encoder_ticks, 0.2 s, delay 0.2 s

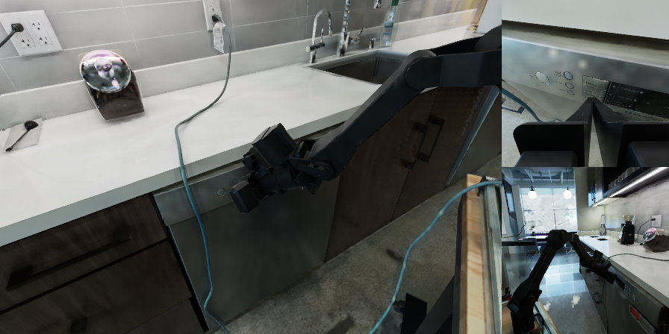R joints 13 131 74 17 19 14, 552 72 -96, 78 -15 -60, -18 -98 1, 0. Camera 247 447 297, 52 -64 -57, -81 -58 -8
2200,3533,2891,2239,2269,2212,0

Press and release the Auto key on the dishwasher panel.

2194,3547,2911,2235,2265,2207,0
